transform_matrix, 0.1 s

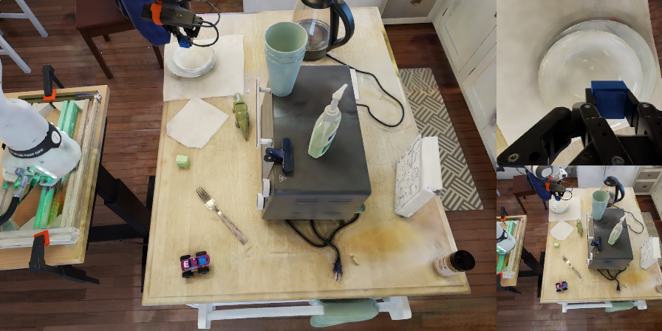R 409 327 107, -1 3 -100, -95 30 2, 32. Camera 562 -500 832, 1 45 -89, 100 -8 -2
matrix: -0.297 -0.955 -0.009 0.409 -0.955 0.296 0.032 0.327 -0.028 0.018 -0.999 0.107; gripper: 0.032

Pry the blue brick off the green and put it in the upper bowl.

matrix: -0.260 -0.966 -0.003 0.422 -0.966 0.260 -0.006 0.348 0.007 0.001 -1.000 0.051; gripper: 0.000
